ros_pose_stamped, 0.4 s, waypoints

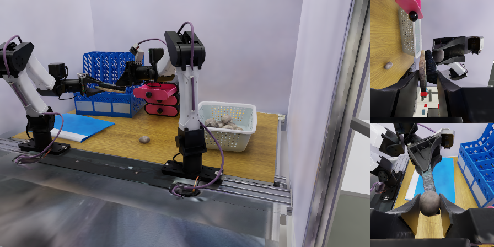R 258 96 233, -4 100 -6, 99 3 -11, 34. L 245 183 208, 56 -83 -2, 2 -1 100, 32. Camera -763 -522 493, 89 28 -36, 31 -95 0
right_pose: {position: {x: 0.2580, y: 0.0957, z: 0.2330}, orientation: {x: -0.532, y: -0.498, z: -0.447, w: 0.519}}
right_gripper: {position: 0.0335}
left_pose: {position: {x: 0.2455, y: 0.1835, z: 0.2081}, orientation: {x: 0.682, y: 0.213, z: 0.204, w: 0.669}}
left_gripper: {position: 0.0321}

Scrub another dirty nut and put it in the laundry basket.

right_pose: {position: {x: 0.2596, y: -0.0241, z: 0.2523}, orientation: {x: -0.636, y: -0.447, z: -0.447, w: 0.442}}
right_gripper: {position: 0.0000}
left_pose: {position: {x: 0.2464, y: 0.1851, z: 0.2068}, orientation: {x: 0.682, y: 0.218, z: 0.205, w: 0.667}}
left_gripper: {position: 0.0000}
